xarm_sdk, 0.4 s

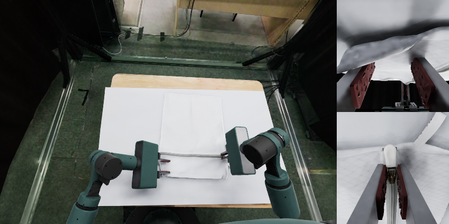R 376 -283 34, 1 9 -100, -99 14 0, 9. L 368 -47 17, -10 -71 -70, 99 -15 1, 33. Base. Head -9 66. Camera 309 -7 684, 40 -11 -91, -14 -99 6
right.set_servo_cartesian([375.8, -283.5, 34.0, 179.8, 5.5, -98.1])
right.set_gripper_position(84)
left.set_servo_cartesian([368.1, -47.4, 16.6, 179.1, 45.7, 80.9])
left.set_gripper_position(328)
base.move(0.0, 0.0, 0.0)
head.move(-8.5, 65.9)

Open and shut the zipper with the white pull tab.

right.set_servo_cartesian([375.7, -285.9, 33.8, 179.9, 5.2, -98.3])
right.set_gripper_position(210)
left.set_servo_cartesian([366.3, -45.6, 15.4, 179.1, 44.9, 80.8])
left.set_gripper_position(316)
